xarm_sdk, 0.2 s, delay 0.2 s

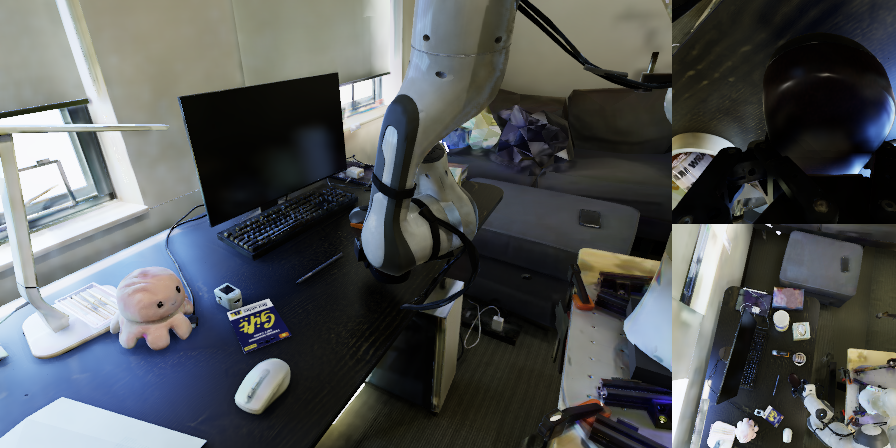R 504 -58 50, 36 -34 -87, 68 73 0, 66. Camera 183 612 521, 49 -75 -45, -85 -52 -6
arm.set_servo_cartesian([503.6, -57.9, 50.5, -179.8, 29.5, 137.1])
arm.set_gripper_position(640)

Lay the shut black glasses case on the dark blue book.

arm.set_servo_cartesian([504.8, -74.5, 102.8, -179.6, 29.6, 137.1])
arm.set_gripper_position(538)
